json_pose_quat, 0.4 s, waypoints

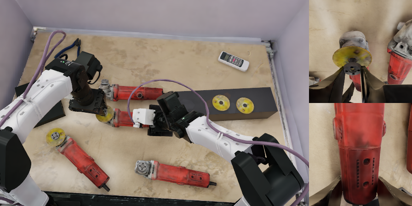R 324 -54 29, 28 49 -82, 95 -3 31, 50. L 332 156 105, -1 -1 -100, 99 -13 0, 27. Camera 42 -24 822, 41 -1 -91, 3 -100 2
{"right": {"position": [0.324, -0.054, 0.029], "rotation": [0.068, -0.657, -0.693, -0.288], "gripper": 0.050}, "left": {"position": [0.332, 0.156, 0.105], "rotation": [0.001, 0.751, 0.660, -0.005], "gripper": 0.027}}

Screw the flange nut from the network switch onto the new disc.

{"right": {"gripper": 0.009}, "left": {"position": [0.333, 0.156, 0.097], "rotation": [-0.010, 0.750, 0.661, -0.007], "gripper": 0.000}}
